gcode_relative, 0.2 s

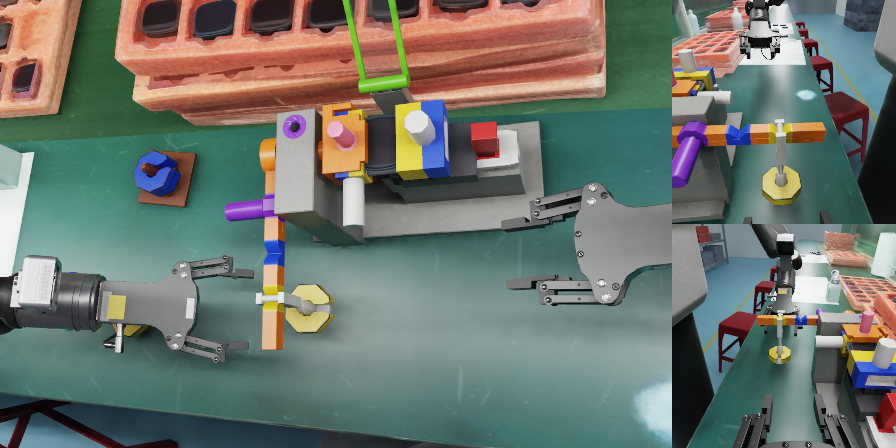R 247 -154 160, -10 97 -21, 99 10 0, 39. L 200 137 78, 3 -91 -42, -100 -4 0, 66. Camera 149 -197 696, 21 34 -92, 8 -94 -34

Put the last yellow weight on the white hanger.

T1 G91 G1 X0.0 Y0.0 Z0.0 A0.0 B0.0 C0.0 S39.5
T2 G91 G1 X-0.7 Y46.5 Z-9.8 A0.7 B0.1 C-2.2 S66.3
